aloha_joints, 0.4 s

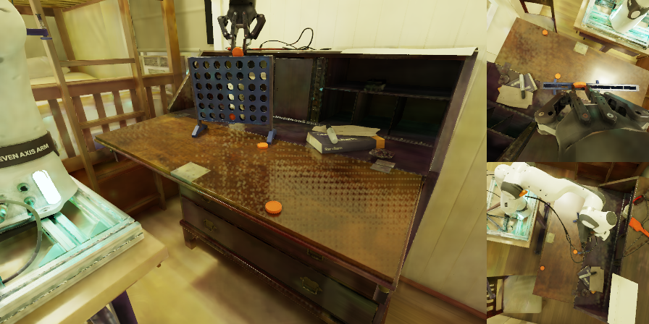R joints 7 12 -22 -100 -8 94 -33, 512 -171 262, -32 -13 -94, -35 94 -1, 30. Camera -79 -630 269, 72 54 -43, 60 -80 -1
[0.122, 0.212, -0.381, -1.739, -0.131, 1.646, -0.580, 0.34]

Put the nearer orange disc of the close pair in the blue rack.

[0.127, 0.259, -0.381, -1.681, -0.141, 1.611, -0.544, 0.00]
